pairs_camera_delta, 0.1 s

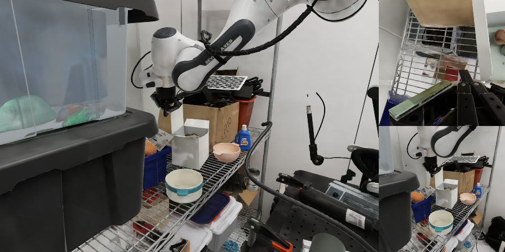R -94 -52 921, -7 64 76, 88 40 -26, 0. Camera 453, 0 -95 -30

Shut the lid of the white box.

position x=+58 y=+2 z=-14 rotation rx=-8.2 ry=-1.8 rz=-1.1
